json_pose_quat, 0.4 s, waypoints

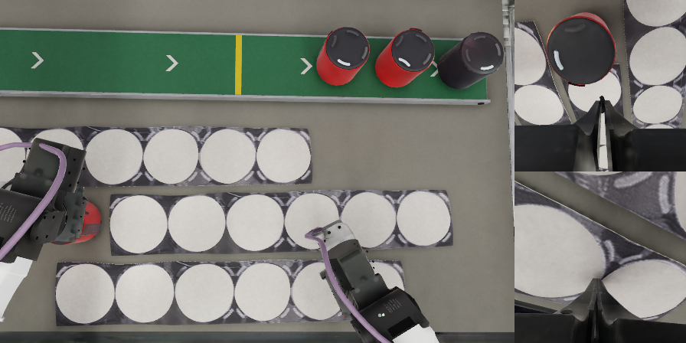R 167 -215 16, 14 5 -99, 45 -89 2, 0. L 307 259 149, 8 34 -94, 99 -13 3, 5. Camera 303 -12 878, 10 -3 -99, 1 -100 3
{"right": {"position": [0.167, -0.215, 0.016], "rotation": [0.008, -0.970, -0.229, -0.076], "gripper": 0.000}, "left": {"position": [0.307, 0.259, 0.149], "rotation": [0.102, -0.738, -0.652, -0.142], "gripper": 0.005}}

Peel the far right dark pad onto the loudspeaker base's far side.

{"right": {"position": [0.166, -0.212, 0.009], "rotation": [0.015, -0.970, -0.230, -0.077]}, "left": {"position": [0.317, 0.295, 0.154], "rotation": [0.115, -0.716, -0.677, -0.127], "gripper": 0.000}}
